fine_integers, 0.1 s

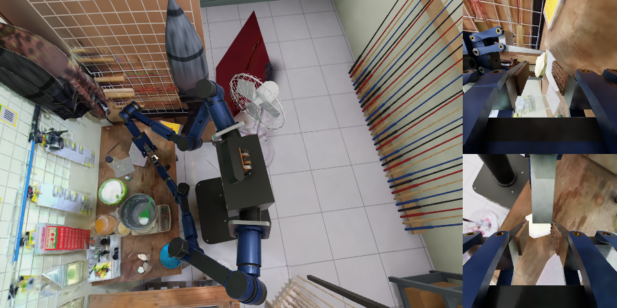R 422 -322 110, -16 39 -91, 90 43 3, 30. L 412 -299 110, 42 -86 -29, -17 24 -96, 35. Camera 47 254 1516, -7 -34 -94, -98 19 0
42154,-32159,11029,-14654,-23438,-3645,3014,41232,-29865,10958,-5746,22739,-17093,3454

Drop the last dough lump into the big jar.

42161,-32156,11021,-14660,-23435,-3642,3069,41569,-30759,10702,-5720,22760,-17075,3277
